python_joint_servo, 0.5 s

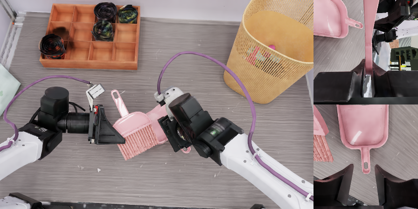R joints 41 80 56 -34 4 3, 245 -97 114, 43 31 -85, 61 -79 2, 48. L joints -18 81 31 17 62 -34, 217 65 139, 9 -96 -25, -41 -26 87, 9. Camera 4 -33 863, 40 1 -92, 5 -100 2
right.servo_j([0.724, 1.395, 0.977, -0.601, 0.068, 0.057])
right.gripper.move(0.048)
left.servo_j([-0.315, 1.410, 0.541, 0.288, 1.090, -0.587])
left.gripper.move(0.009)

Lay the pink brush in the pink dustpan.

right.servo_j([1.048, 1.496, 1.256, -0.400, 0.477, 0.322])
left.gripper.move(0.000)
